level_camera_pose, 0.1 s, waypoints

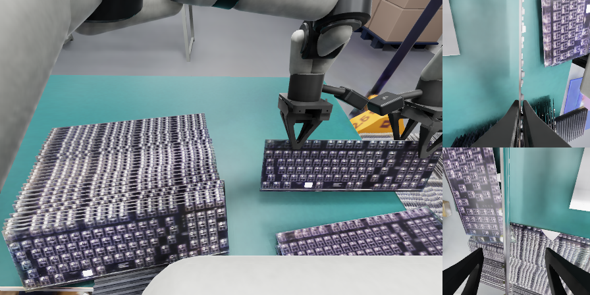R 396 320 317, 1 94 -33, -3 33 94, 59. L 153 307 310, 1 94 -35, 1 -35 -94, 4. Base. Camera 481, 1 72 70, 100 -1 0
R599580329501594467497533594059 L538577328501594465501465406004 B500500500

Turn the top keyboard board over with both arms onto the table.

R599580329501594467497533594060 L538576328501594465501465406000
